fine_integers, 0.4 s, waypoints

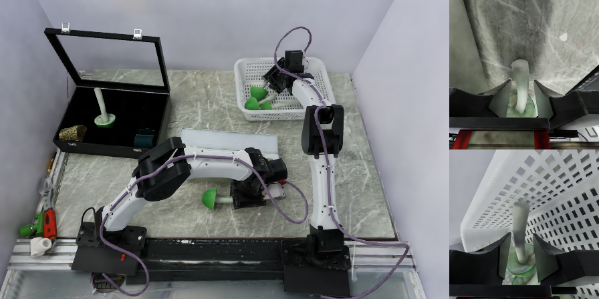R 648 -153 55, 73 24 -63, -30 -72 -62, 41. L 150 -57 18, 0 0 -100, -98 -20 0, 43. Camera -191 -28 939, 50 2 -87, 8 -100 2
64819,-15306,5478,-23424,7466,-9401,4127,14953,-5732,1802,-24363,19799,28,4346

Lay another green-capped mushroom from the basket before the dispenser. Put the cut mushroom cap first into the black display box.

65041,-15412,5940,-23303,7406,-9589,4186,14904,-5845,1999,-24453,19790,-26,4442
